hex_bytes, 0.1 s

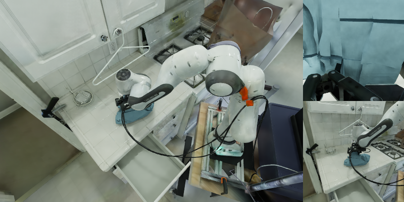R -155 898 568, -7 98 16, -91 0 -41, 87. Camera 955, 0 84 55, 100 0 0

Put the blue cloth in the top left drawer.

7FA80A7FF80080080074E
